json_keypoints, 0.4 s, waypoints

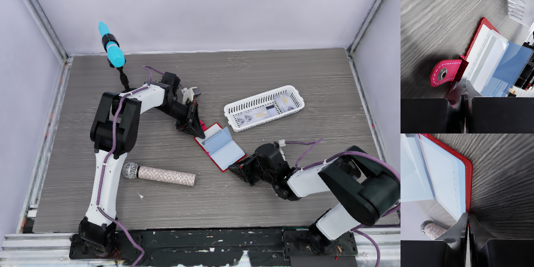R 241 -76 11, 59 46 -67, -53 -41 -75, 0. L 364 25 13, -17 -78 -60, -10 -60 80, 0. Camera -166 14 960, 49 2 -87, -1 -100 -2
{"right": {"points": [169.8, -130.9, 90.8, 245.8, -72.1, 18.3, 235.3, -80.2, 3.4]}, "left": {"points": [384.2, 118.1, 85.5, 362.7, 18.7, 21.0, 364.7, 30.6, 5.0]}}

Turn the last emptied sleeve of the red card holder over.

{"right": {"points": [169.9, -130.6, 90.8, 245.9, -71.8, 18.3, 235.4, -80.0, 3.4]}, "left": {"points": [383.2, 118.4, 89.4, 361.7, 18.9, 25.0, 363.7, 30.8, 9.1]}}
